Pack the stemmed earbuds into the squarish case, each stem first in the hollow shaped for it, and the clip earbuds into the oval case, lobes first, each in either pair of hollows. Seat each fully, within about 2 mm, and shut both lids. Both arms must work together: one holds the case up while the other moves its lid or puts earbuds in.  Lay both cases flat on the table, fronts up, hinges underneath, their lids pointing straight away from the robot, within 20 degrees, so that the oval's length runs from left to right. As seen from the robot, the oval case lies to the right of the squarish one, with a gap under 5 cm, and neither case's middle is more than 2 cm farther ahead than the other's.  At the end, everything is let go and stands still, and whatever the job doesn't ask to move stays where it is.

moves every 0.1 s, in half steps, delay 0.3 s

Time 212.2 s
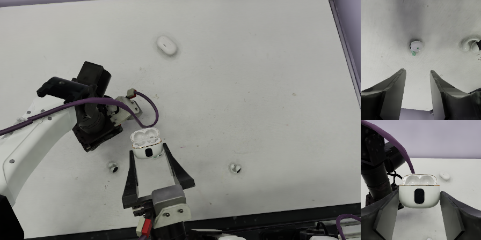C574 R489626275476486596597508525054 L447682289501600497554497416033

R500496500504496498490
L502496500
L502496502
hold
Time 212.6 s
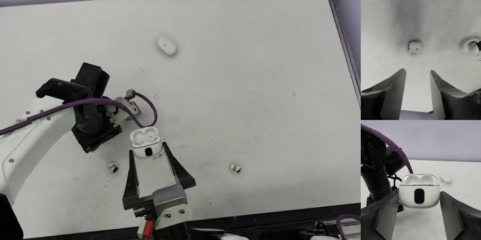C574 R489624275474484595596506527054 L447683289503600496555495417033

hold
hold
hold
hold
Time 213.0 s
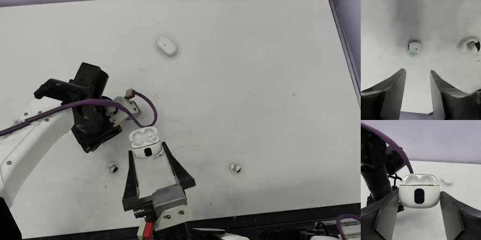C574 R489624275473483595596506529054 L447683289504600497555496416033

R500504500
R500504500 L505512507494500515500
R500504500 L511520513489500527500
R500504500 L510522515489500527500
R500504500 L511530509485498531500
R500504500 L502528498485496531500
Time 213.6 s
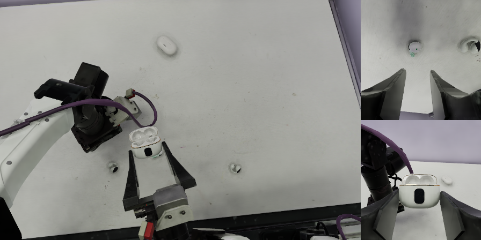C574 R489624275473483595596507529054 L447683290503600498555496416033

R500504500 L498524500485496531500
R500504500 L498518498489496525500
R500504500 L495518491490498519500
L493518491493498513500
